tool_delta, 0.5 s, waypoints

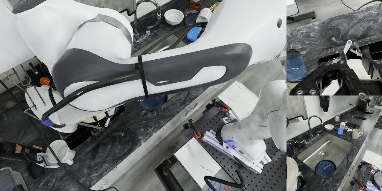R -138 475 171, 7 99 -16, -92 0 -38, 34. Camera 774, 0 89 45, 100 0 0

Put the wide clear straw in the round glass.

R501500574499500502499
